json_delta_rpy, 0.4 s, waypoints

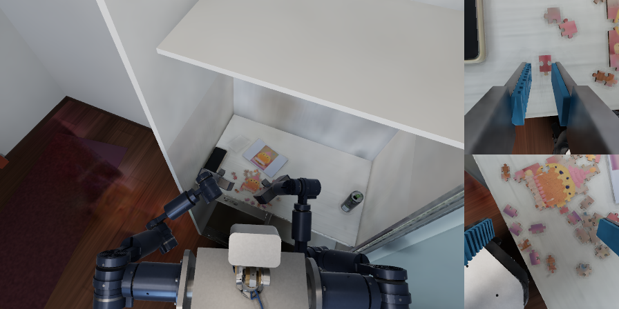R 454 -73 100, 32 30 -90, 67 -74 -1, 92. L 523 125 51, 40 -21 -89, -43 -90 2, 18. Camera -83 37 1326, 51 3 -86, 5 -100 -1

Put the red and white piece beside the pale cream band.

{"right": {"position": {"x": 0.1, "y": 0.2, "z": 0.1}}, "left": {"position": {"x": 28.8, "y": -15.7, "z": -10.2}, "rotation": {"roll": -0.5, "pitch": -0.8, "yaw": 0.4}, "grip": 0.18}}
